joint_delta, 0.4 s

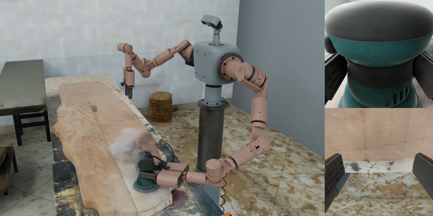R joints -41 58 79 -101 48 138 23, 434 -414 202, 4 0 -100, 1 -100 0, 82. L joints 60 54 -69 -48 -136 54 105, 579 449 116, 72 -69 -10, -69 -72 0, 65. Camera 949 1673 886, -32 -88 -34, -94 34 0

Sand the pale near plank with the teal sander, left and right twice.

L492510516494508510496460
